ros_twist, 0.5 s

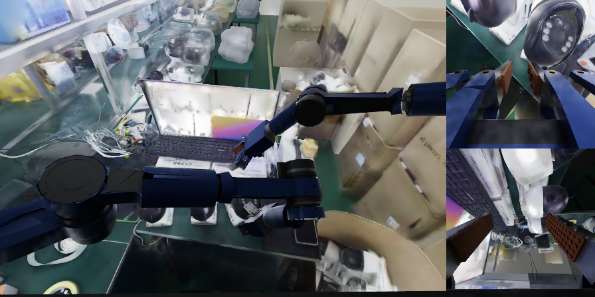R 510 -39 265, 13 56 -81, -97 23 -1, 73. L 334 -81 165, 39 21 -89, 60 -80 7, 24. Base. Camera 22 -2 803, 71 -1 -70, -1 -100 0

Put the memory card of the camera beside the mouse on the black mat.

right_twist: {linear: {x: 0.000, y: 0.000, z: 0.000}, angular: {x: 0.00, y: 0.00, z: 0.00}}
right_gripper: {position: 0.075}
left_twist: {linear: {x: 0.000, y: 0.000, z: 0.000}, angular: {x: 0.00, y: 0.00, z: 0.00}}
left_gripper: {position: 0.024}
cmd_vel: {linear: {x: -0.001, y: -0.015}, angular: {z: -0.101}}
